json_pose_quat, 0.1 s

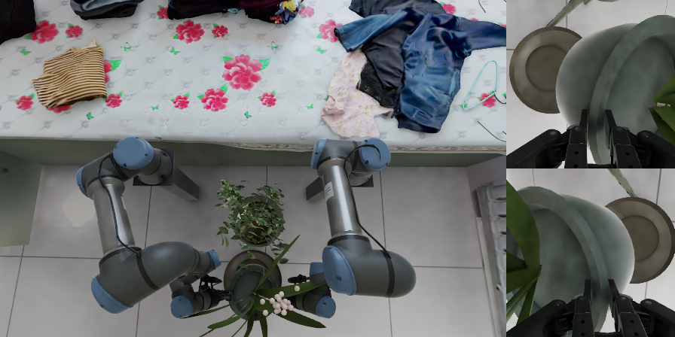R -536 -112 -233, 1 53 -85, 1 -85 -53, 20. L -536 108 -234, 1 -53 -85, -1 -85 53, 20. Camera -276 8 1126, 24 -1 -97, 0 -100 1
{"right": {"position": [-0.536, -0.112, -0.233], "rotation": [0.277, -0.961, -0.004, -0.005], "gripper": 0.020}, "left": {"position": [-0.536, 0.108, -0.234], "rotation": [0.277, 0.961, -0.003, 0.007], "gripper": 0.020}}

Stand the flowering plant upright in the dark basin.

{"right": {"position": [-0.542, -0.107, -0.246], "rotation": [0.283, -0.959, -0.002, -0.001], "gripper": 0.000}, "left": {"position": [-0.541, 0.102, -0.244], "rotation": [0.286, 0.958, 0.002, 0.002], "gripper": 0.000}}
